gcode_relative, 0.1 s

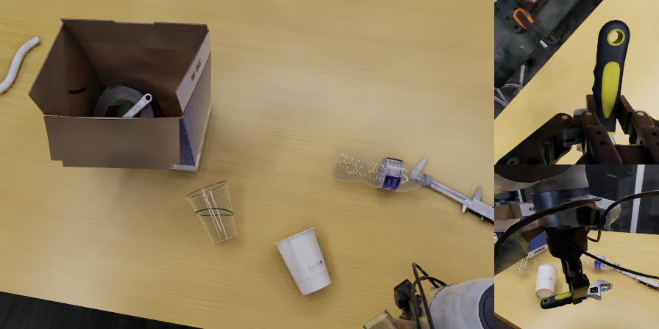R 306 -46 129, 1 -1 -100, 70 71 0, 27. Camera 219 216 989, 33 7 -94, 21 -98 0

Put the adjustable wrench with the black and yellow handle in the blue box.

G91 G1 X6.5 Y14.3 Z14.2 A0.2 B-0.2 C-0.3 S0.0
